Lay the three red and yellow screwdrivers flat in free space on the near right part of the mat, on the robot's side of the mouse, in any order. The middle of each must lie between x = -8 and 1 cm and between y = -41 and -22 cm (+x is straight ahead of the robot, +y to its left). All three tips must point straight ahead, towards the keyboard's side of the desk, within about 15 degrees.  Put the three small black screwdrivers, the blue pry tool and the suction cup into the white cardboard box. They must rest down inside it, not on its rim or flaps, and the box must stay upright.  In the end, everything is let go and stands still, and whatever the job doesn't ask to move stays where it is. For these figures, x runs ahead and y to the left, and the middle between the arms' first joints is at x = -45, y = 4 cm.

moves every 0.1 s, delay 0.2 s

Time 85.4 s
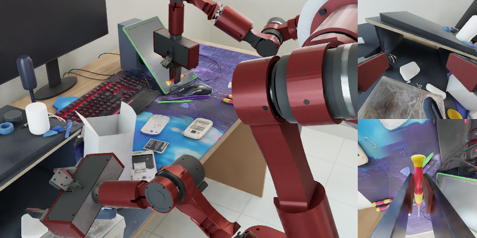C532 R495659567498600510422492562013e566621555 L431646414419538545536472589091e554656353

R499499501501471497490e500499503
R499500500500495500490
hold
hold
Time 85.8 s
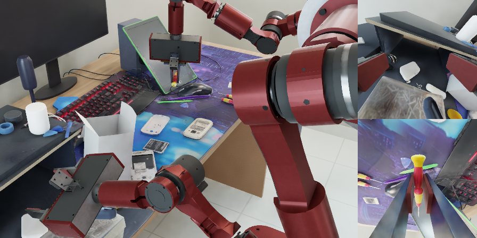C532 R495659567498599510401497512013e567620560 L431646414419538545536472589091e554656353

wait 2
R502500501500498500490e502502502
R508503502500492500490e509507508
R516507503499484501490e519514515
R526512503499476501490e529520521
R536515501499470500490e537522525
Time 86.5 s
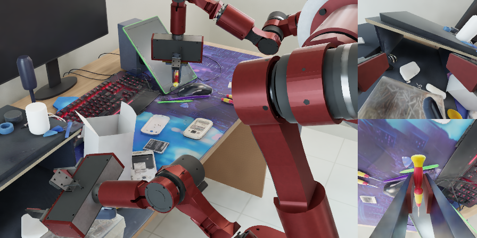C532 R497660568496600509400496503013e570622562 L431646414419538545536472589091e554656353

R545518496499466499490e542523527
R552520492500464498490e546521526
R558521488500463496490e547519524
R558519486499465495490e545514521
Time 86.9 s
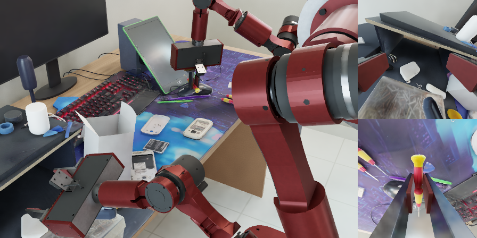C532 R513666566493600505410496457013e585630572 L431646414419538545536472589091e554656353

R554517487498469495490e540511518
R545513488498476496490e532508513
R528507493499487498490e519504508
R510503498500495499490e507501503
